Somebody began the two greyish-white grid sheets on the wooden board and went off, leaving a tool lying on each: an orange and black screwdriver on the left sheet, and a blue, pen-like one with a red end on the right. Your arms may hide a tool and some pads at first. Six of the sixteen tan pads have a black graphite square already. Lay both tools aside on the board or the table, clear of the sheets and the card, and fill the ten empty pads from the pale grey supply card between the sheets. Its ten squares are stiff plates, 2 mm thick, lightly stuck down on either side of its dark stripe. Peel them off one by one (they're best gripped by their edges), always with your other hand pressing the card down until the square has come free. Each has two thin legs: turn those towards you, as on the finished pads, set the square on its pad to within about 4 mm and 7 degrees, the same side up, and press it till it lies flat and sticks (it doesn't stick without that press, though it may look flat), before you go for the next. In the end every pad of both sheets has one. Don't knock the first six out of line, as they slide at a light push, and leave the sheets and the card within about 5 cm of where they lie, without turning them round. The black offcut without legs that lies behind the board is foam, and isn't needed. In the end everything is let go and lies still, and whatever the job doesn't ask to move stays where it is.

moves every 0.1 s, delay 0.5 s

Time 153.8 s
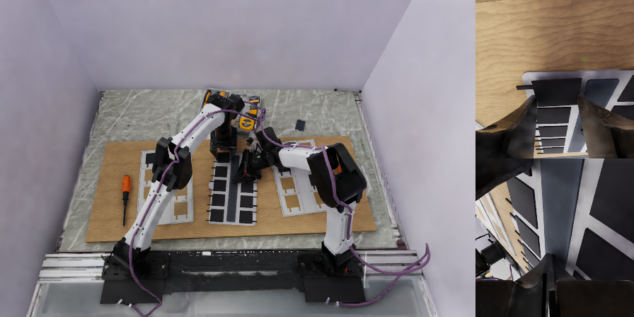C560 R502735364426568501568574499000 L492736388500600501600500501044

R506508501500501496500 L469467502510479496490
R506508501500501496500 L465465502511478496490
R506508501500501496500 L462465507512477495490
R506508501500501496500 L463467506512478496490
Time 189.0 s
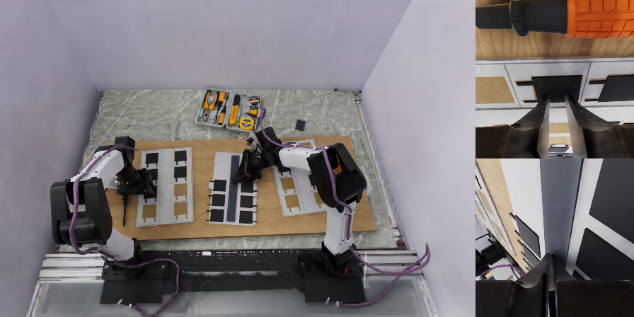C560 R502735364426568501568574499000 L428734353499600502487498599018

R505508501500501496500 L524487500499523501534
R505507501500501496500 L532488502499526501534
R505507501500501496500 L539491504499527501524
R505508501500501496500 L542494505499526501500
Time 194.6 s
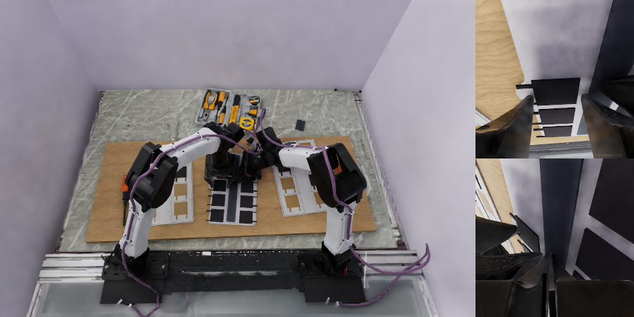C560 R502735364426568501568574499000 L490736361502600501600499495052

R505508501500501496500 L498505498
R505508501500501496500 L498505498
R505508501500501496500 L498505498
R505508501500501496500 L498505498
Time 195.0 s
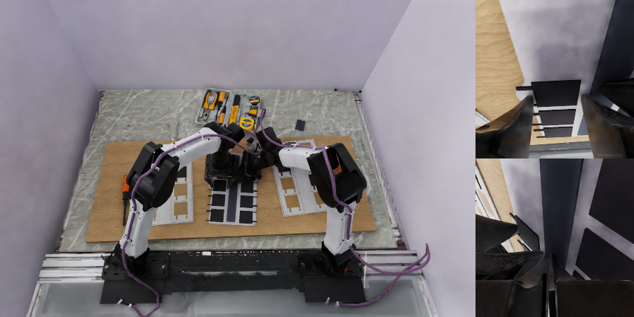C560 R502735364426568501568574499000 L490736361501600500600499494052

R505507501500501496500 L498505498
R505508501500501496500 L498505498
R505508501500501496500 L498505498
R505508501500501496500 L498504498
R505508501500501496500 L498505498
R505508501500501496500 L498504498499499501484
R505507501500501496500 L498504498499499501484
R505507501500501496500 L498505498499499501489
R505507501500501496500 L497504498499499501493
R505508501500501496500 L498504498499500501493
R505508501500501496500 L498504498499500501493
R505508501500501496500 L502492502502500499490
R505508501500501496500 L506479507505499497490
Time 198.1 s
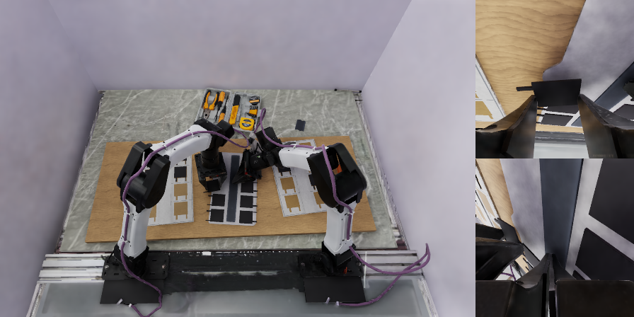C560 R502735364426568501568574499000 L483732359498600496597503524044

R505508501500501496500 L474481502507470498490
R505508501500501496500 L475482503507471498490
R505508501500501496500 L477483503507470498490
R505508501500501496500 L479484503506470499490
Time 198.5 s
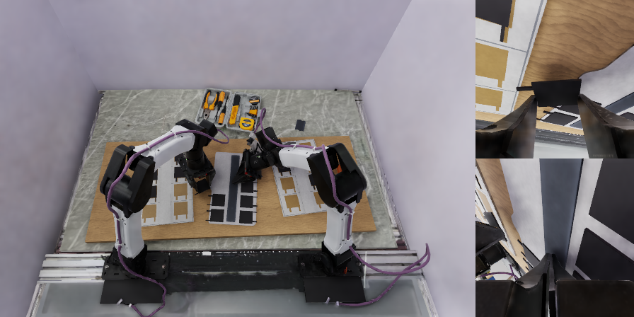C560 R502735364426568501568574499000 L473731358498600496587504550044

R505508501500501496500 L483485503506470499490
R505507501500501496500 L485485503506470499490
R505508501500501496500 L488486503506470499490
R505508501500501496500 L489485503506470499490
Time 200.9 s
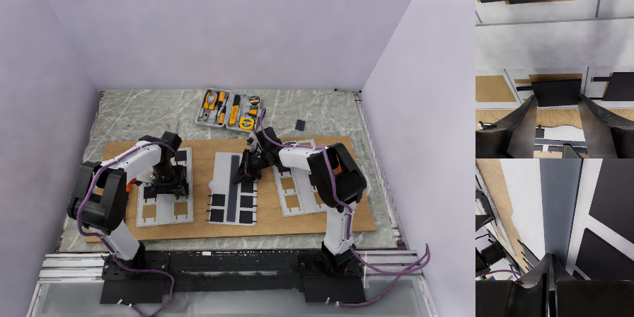C560 R502735364426568501568574499000 L456735355500600495493505600044

R505508501500501496500
R505508501500501496500
R505507501500501496500
R505507501500501496500
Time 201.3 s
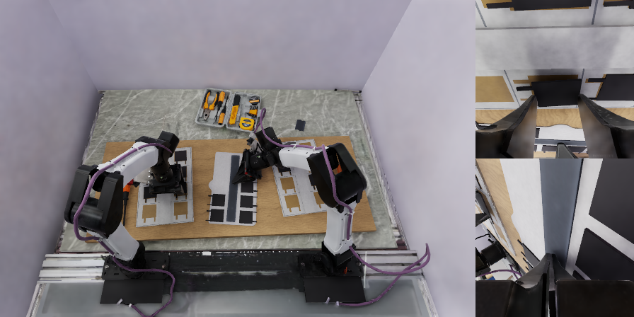C560 R502735364426568501568574499000 L454734356499600498489502599044

R505508501500501496500 L501502497
R505508501500501496500 L502504496
R505507501500501496500 L502505495
R505508501500501496500 L502505496
R505508501500501496500 L502504498
R505508501500501496500 L502502501
R505508501500501496500 L502502501
R505507501500501496500 L502502500
R505508501500501496500 L502502500
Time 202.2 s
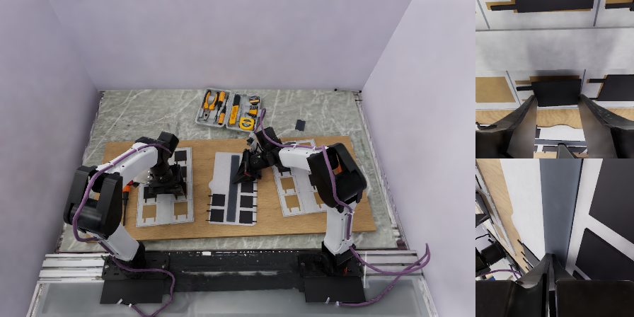C560 R502735364426568501568574499000 L454734355498600498489502599044

R505508501500501496500 L502502500
R505508501500501496500
R505508501500501496500
R505508501500501496500
R505508501500501496500
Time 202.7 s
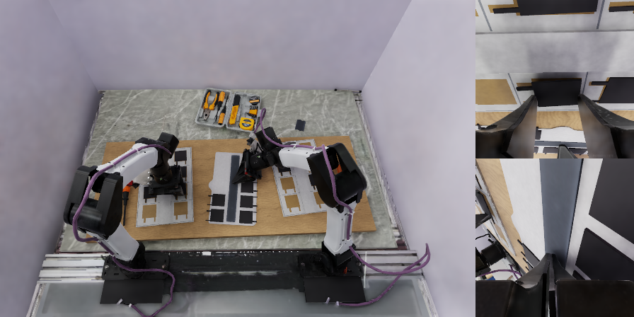C560 R502735364426568501568574499000 L453735355498600498489502599044

R505508501500501496500
R505508501500501496500
R505507501500501496500
R505508501500501496500
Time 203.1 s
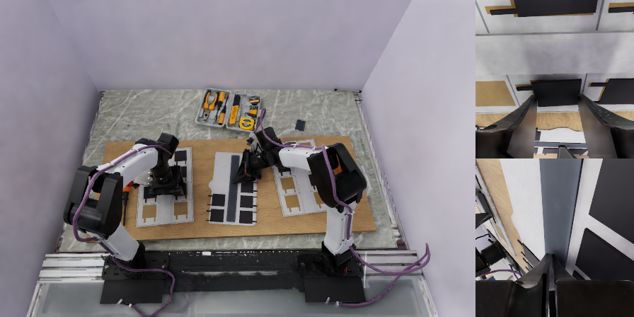C560 R502735364426568501568574499000 L454735355499600499489501599044

R505508501500501496500 L501499500500500500518
R505507501500501496500 L501499500500500500518
R505507501500501496500 L501499500500500500516
R505507501500501496500 L500499500
R505508501500501496500
R505507501500501496500
R505507501500501496500
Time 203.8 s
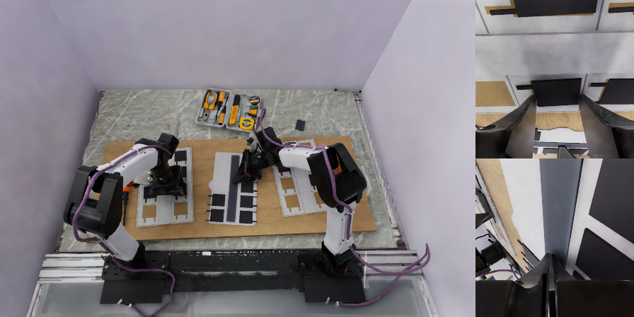C560 R502735364426568501568574499000 L454735355499600499489501599052

R505508501500501496500 L501491502503500499500
R505508501500501496500 L502481505507500498500
R505508501500501496500 L502482505507500498500
R505508501500501496500 L501487503505500499500
R505508501500501496500 L500499500
R505507501500501496500 L500506498497500501500
R505508501500501496500 L500507498497500501460
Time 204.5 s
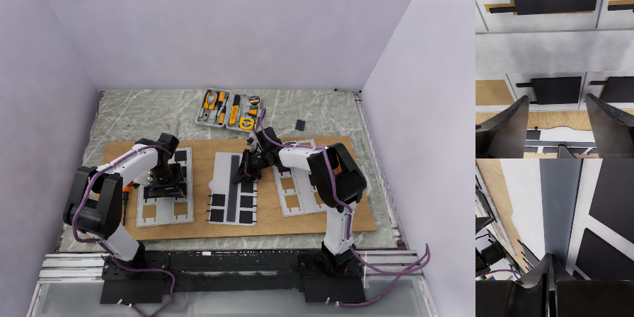C560 R502735364426568501568574499000 L454734355499600500489500599061

R505508501500501496500 L500507498497500501460
R505507501500501496500 L499506498497501501469
R505508501500501496500 L499506498497501501495
R505508501500501496500 L499506498497501501500
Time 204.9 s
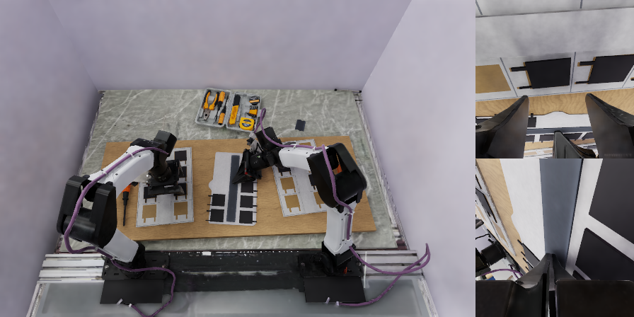C560 R502735364426568501568574499000 L454730357501600507488493599061

R505508501500501496500 L499506498
R505508501500501496500 L500505499
R505508501500501496500
R505508501500501496500 L499505499498500501500
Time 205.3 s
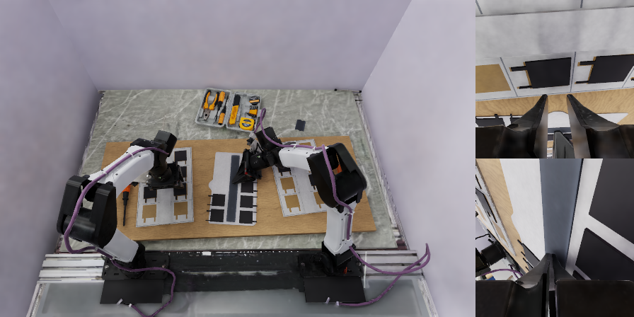C560 R502735364426568501568574499000 L454730357501600507488493599020

R505508501500501496500 L499508498497500501500
R505508501500501496500 L499510497496500501500
R505508501500501496500 L499510497496500501500
R505507501500501496500 L499507498497500501500
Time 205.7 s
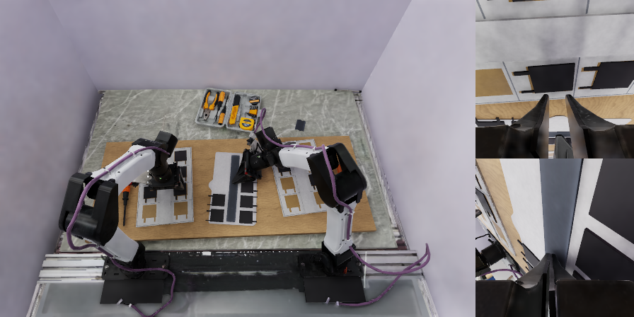C560 R502735364426568501568574499000 L454731356500600504488496599018

R505507501500501496500 L499507498497500501500
R505508501500501496500 L499507498497500501500
R505508501500501496500 L499508497496500501500
R505508501500501496500 L499508497496500501500
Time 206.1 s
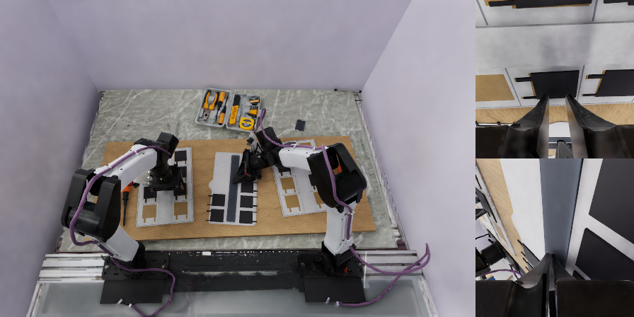C560 R502735364426568501568574499000 L454734355499600500488500599018

R505507501500501496500 L499508497497500501500
R505508501500501496500 L499508497
R505508501500501496500 L499508497
R505508501500501496500 L499508497
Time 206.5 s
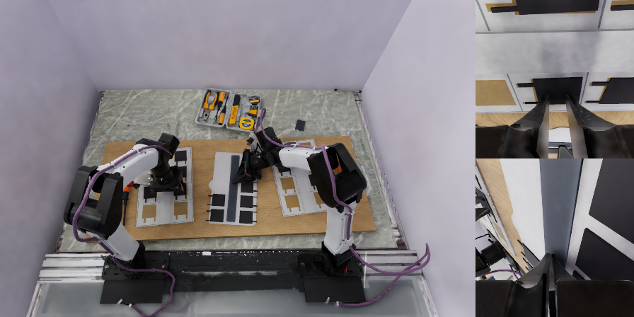C560 R502735364426568501568574499000 L454735355498600498488502599018

R505508501500501496500 L499508497
R505507501500501496500 L499508497
R505508501500501496500 L499508497
R505507501500501496500 L499508497
R505508501500501496500 L499508497
R505508501500501496500 L499508497
R505508501500501496500 L499508497
R505508501500501496500 L499508497
R505508501500501496500 L499508497
R505508501500501496500 L501494504503500499500
R505508501500501496500 L503479510509500498500
R505507501500501496500 L502476509508500498500
R505508501500501496500 L502474508506500498500
R505507501500501496500 L501476505504500499500
R505508501500501496500 L500480502501500500500
R505508501500501496500 L503484498500508500500
R505508501500501496500 L506486497500516500500
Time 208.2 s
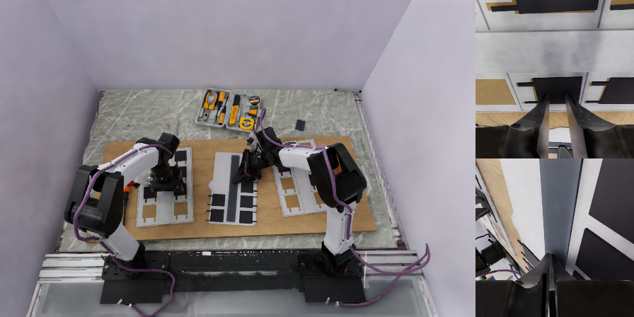C560 R502735364426568501568574499000 L454735355498600498488501599018

R505508501500501496500 L512486497502523500534
R505508500500501496500 L517488496502526500534
R505507501500501496500 L522490495502528500524
R505508501500501496500 L525493496502528500500
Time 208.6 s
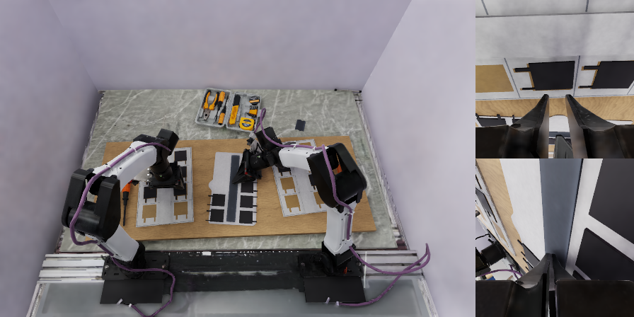C560 R502735364426568501568574499000 L454730356499600500489500599018

R505507501500501496500 L527495496502528500500
R505508501500501496500 L528497496502528500500
R505507501500501496500 L529496496503528500500
R505507501500501496500 L529496497503528500500
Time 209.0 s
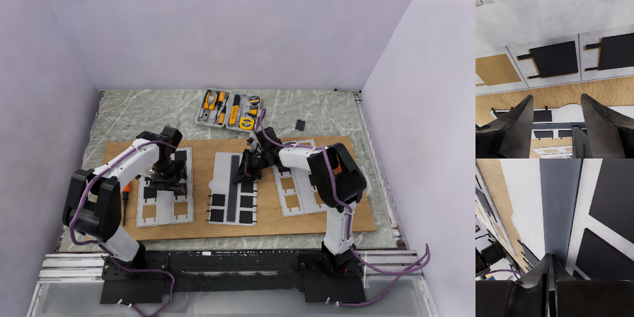C560 R502735364426568501568574499000 L458727355499600501508499600051

R505508500500501496500 L529496498503527500500
R505508501500501496500 L528496499503527499500
R505508501500501496500 L526498498503527500500
R505508501500501496500 L524499498503527500500
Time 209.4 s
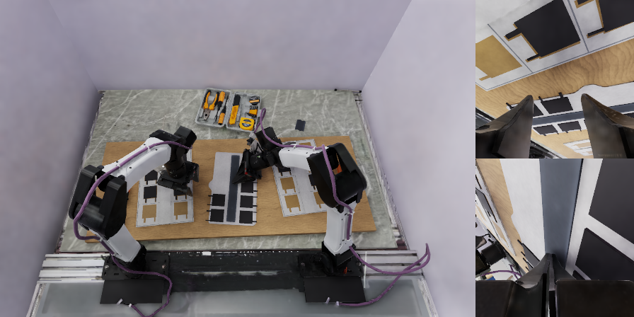C560 R502735364426568501568574499000 L467726353500600501534499594052

R505508501500501496500 L523499499504528499500
R505507501500501496500 L520500500504528499500
R505508500500501496500 L518499502504528499500
R505507501500501496500 L517499504505528499500
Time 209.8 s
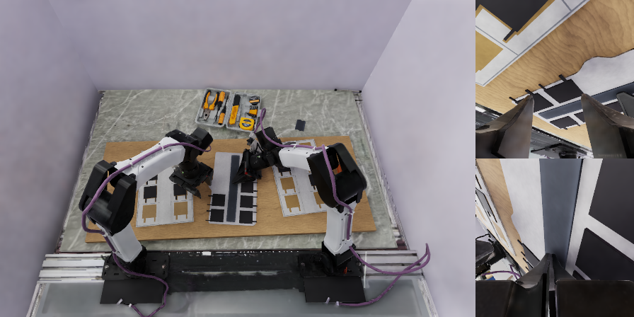C560 R502735364426568501568574499000 L476726351500600502558498582052

R505508501500501496500 L515499505505528498500
R505508501500501496500 L513500505505529498500
R505508501500501496500 L511499507505529498500
R505508501500501496500 L511498508505529498500
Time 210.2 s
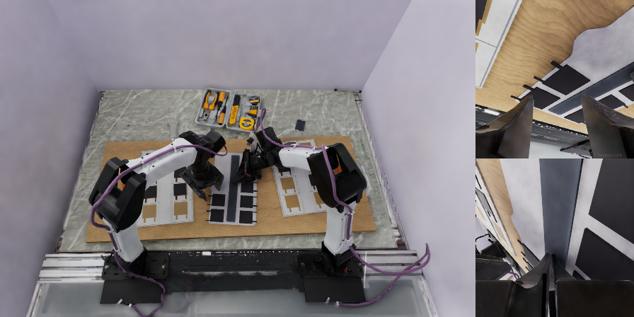C560 R502735364426568501568574499000 L483727349501600502579498561052

R505508501500501496500 L510502506504526498500
R505508501500501496500 L509506504503523499500
R505507501500501496500 L508508503503519499500
R505508501500501496500 L508508504503516499500
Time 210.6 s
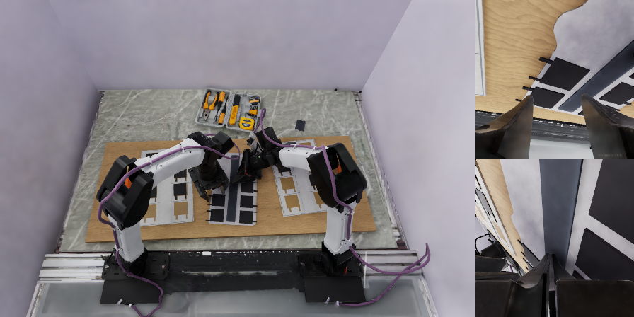C560 R502735364426568501568574499000 L486728348501600502591498542052

R505508501500501496500 L508505506503511498500
R505507501500501496500 L508505506503512498500
R505507501500501496500 L508506506503513498500
R505508501500501496500 L508507505503516498500
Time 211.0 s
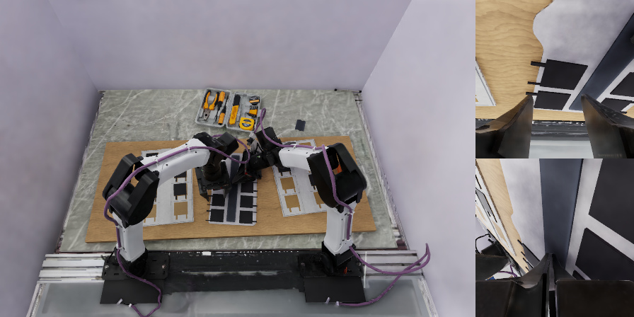C560 R502735364426568501568574499000 L487730347501600501598498520052

R505508501500501496500 L508505505503514497500
R505507501500501496500 L507503506503510497500
R505507501500501496500 L507500507503506497500
R505508501500501496500 L506500506503504497500
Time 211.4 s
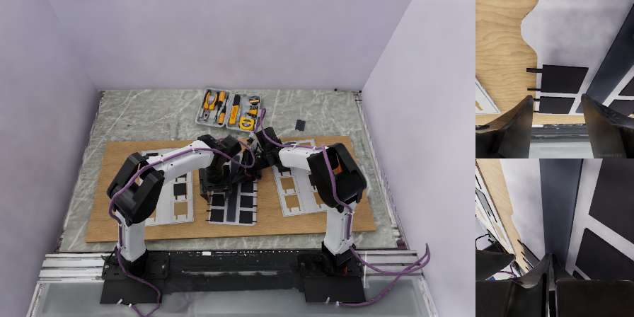C560 R502735364426568501568574499000 L488732346501600500600499509052

R505508501500501496500 L507500506503503497500
R505508501500501496500 L507500506503502497500
R505508500500501496500 L506500505502502498500
R505507501500501496500 L504499504
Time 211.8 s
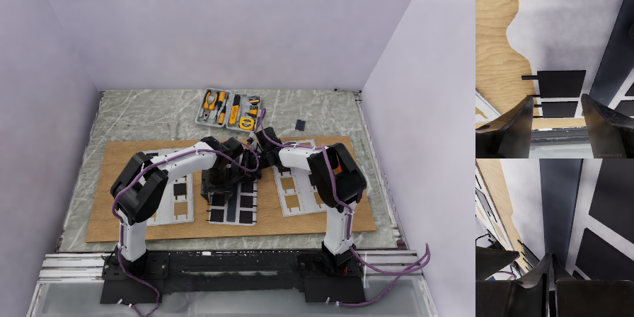C560 R502735364426568501568574499000 L489734346501600500600499498052

R505508501500501496500 L503499502
R505508501500501496500 L502498502
R505507501500501496500 L502498502
R505507501500501496500 L501499501
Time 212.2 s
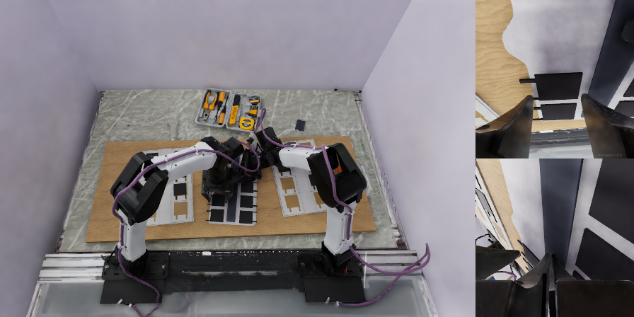C560 R502735364426568501568574499000 L489734347502600501600498496052

R505507501500501496500
R505508501500501496500
R505508501500501496500
R505507501500501496500 L499502499
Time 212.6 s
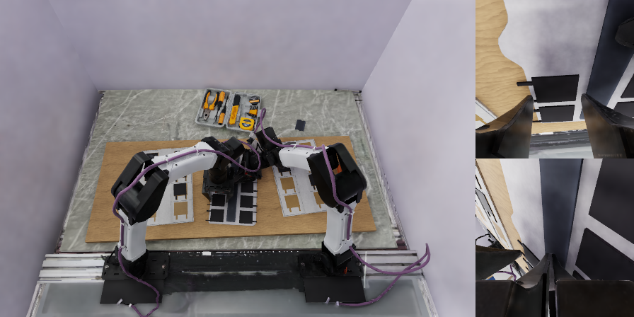C560 R502735364426568501568574499000 L490734348503600502600497494052

R505508501500501496500 L498504498499499501500
R505507501500501496500 L497507497498499502500
R505507501500501496500 L497509496497499502500
R505508501500501496500 L496510496497499503500
R505508501500501496500 L496510496497499503500
R505507501500501496500 L497507497
R505508501500501496500 L497505497
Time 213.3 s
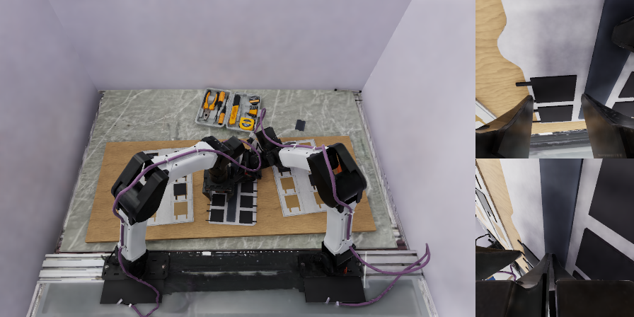C560 R502735364426568501568574499000 L490734348503600502600497494052

R505508501500501496500 L497505497
R505508501500501496500 L497505497
R505507501500501496500 L497505497
R505508501500501496500 L497505497
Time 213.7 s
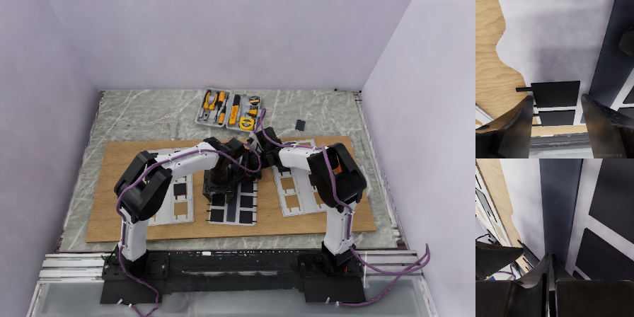C560 R502735364426568501568574499000 L490736347501600501600499494052

R505507501500501496500 L497505497
R505508500500501496500 L497505497
R505507501500501496500 L497505497
R505508501500501496500 L497505497
R505508501500501496500 L498505498
R505507501500501496500 L498505498
R505508500500501496500 L497505497
R505508500500501496500 L497505497
R505508501500501496500 L497505497
R505508501500501496500 L497505497499500501484
R505507501500501496500 L497505497499500501484
R505507501500501496500 L497505498499500501488
R505507501500501496500 L496505497499500501493
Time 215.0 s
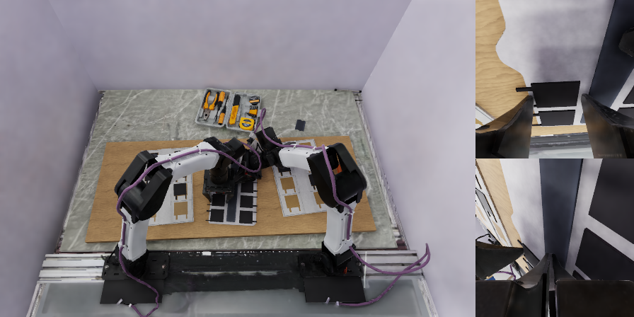C560 R502735364426568501568574499000 L490736347501600500600499494052

R505508501500501496500 L496504498499500501493
R505508500500501496500 L496505498499500502493
R505508501500501496500 L501493502502499499490
R505508501500501496500 L506480506505499496490
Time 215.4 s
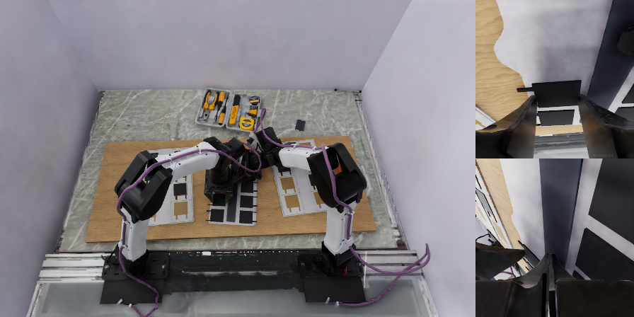C560 R502735364426568501568574499000 L490736347502600500600498494044

R505508501500501496500 L506476506504499496490
R505508501500501496500 L506472506504499496490
R505508501500501496500 L506470506504499497490
R505508501500501496500 L505470505504499497490
R505508501500501496500 L502472502503499498490
R505508501500501496500 L501474501
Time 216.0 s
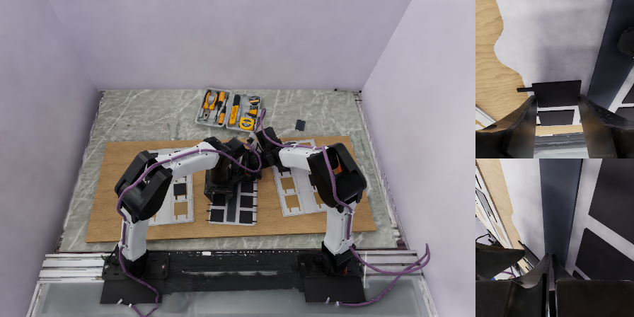C560 R502735364426568501568574499000 L490736347502600500600498494044

R505507501500501496500 L494475500502491498490
R505508501500501496500 L488475499502483498490
R505508501500501496500 L475475497502475498490
R505508501500501496500 L464474494503471498490
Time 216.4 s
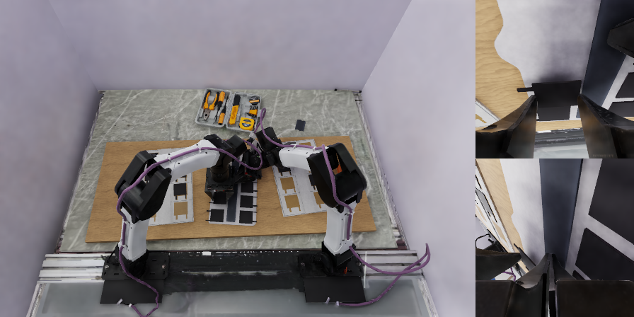C560 R502735364426568501568574499000 L491733348502600500600498495044

R505508500500501496500 L456474494504470497490
R505507501500501496500 L456476495505471496490
R505508501500501496500 L467480497505477496490
R505508501500501496500 L468484499506478497490
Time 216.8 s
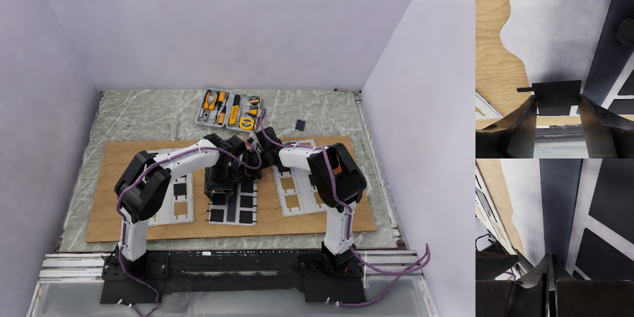C560 R502735364426568501568574499000 L488733346499600498600501503044

R505508501500501496500 L467486499506478497490
R505507501500501496500 L468488498505480497490
R505508501500501496500 L464486498506479497490
R505508501500501496500 L463487499506479497490
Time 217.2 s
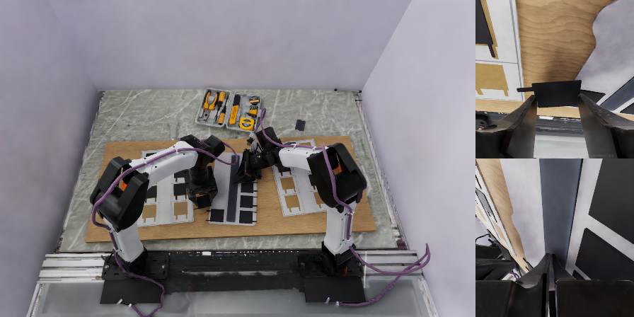C560 R502735364426568501568574499000 L475730343499600497596502528044

R505508501500501496500 L467489498506481498490
R505508501500501496500 L465490497506479498490
R505508500500501496500 L464491496506478499490
R505508500500501496500 L471491497505482499490
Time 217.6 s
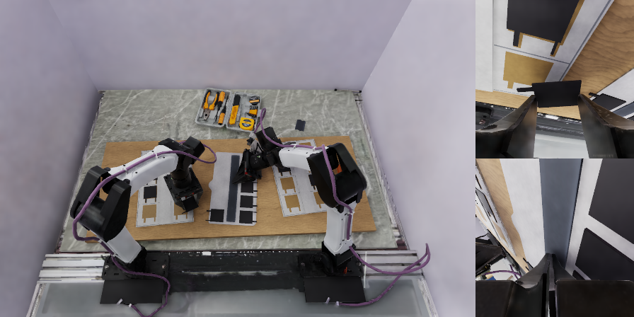C560 R502735364426568501568574499000 L464730341499600497588503547044

R505508501500501496500 L471492498505480499490
R505508501500501496500 L471493497505478500490
R505508501500501496500 L468496493504474500490
R505508500500501496500 L469495495505471500490
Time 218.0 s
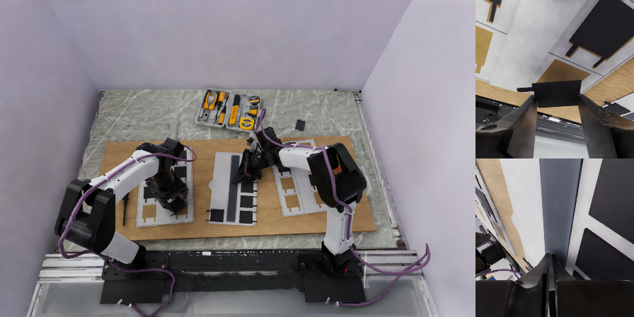C560 R502735364426568501568574499000 L453729339500600498577502564044

R505507500500501496500 L476494497505472500490
R505507501500501496500 L481495498504472500490
R505507501500501496500 L486495499504471500490
R505508501500501496500 L489495499504470500490
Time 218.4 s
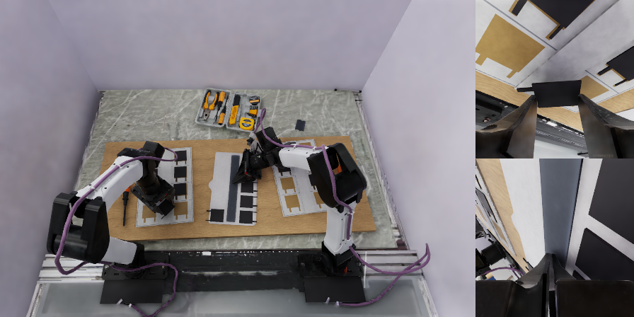C560 R502735364426568501568574499000 L443730337500600498562502579044

R505508501500501496500 L491497499503473501490
R505508501500501496500 L492499500503477501490
R505508501500501496500 L493502500502481501490
R505508501500501496500 L493502501503483501490
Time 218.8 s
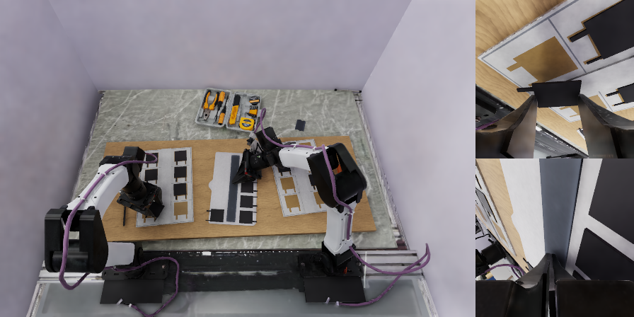C560 R502735364426568501568574499000 L435731335500600499535501594044

R505507501500501496500 L493502502504482501490
R505508500500501496500 L493502503504481501490
R505508501500501496500 L494501504504481501490
R505508501500501496500 L495497505505486501490
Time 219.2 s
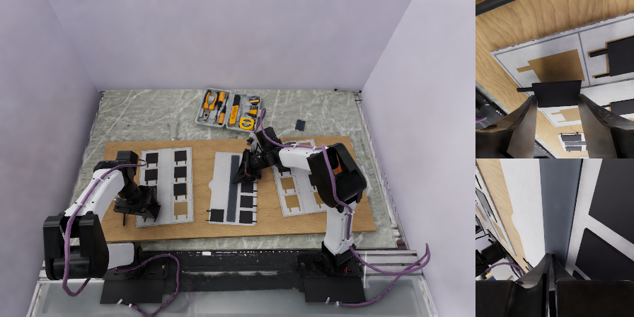C560 R502735364426568501568574499000 L433732333500600497513503599044

R505508500500501496500 L496495506505491501490
R505508500500501496500 L497494505505494501490
R505508501500501496500 L497494504505496501490
R505508501500501496500 L497493503505497501490
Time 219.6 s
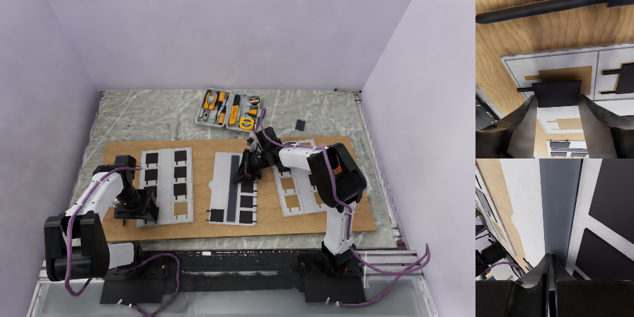C560 R502735364426568501568574499000 L432735332500600495500505600044

R505508500500501496500 L497493503505497501490
R505508501500501496500 L497494503504498501490
R505508501500501496500 L498497501
R505508501500501496500
